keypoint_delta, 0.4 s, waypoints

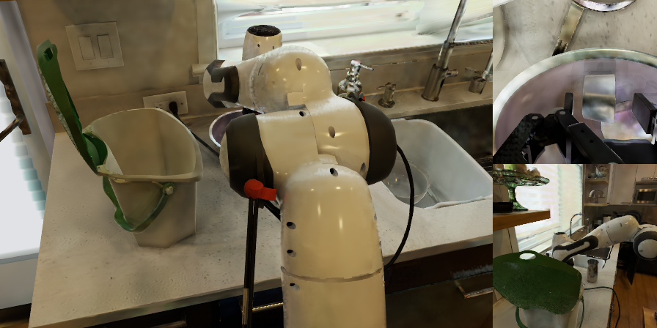R 29 721 929, -3 99 12, -70 7 -71, 58. Camera 770, 1 64 76, 100 -1 0

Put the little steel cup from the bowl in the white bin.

R498504505472502472528496528
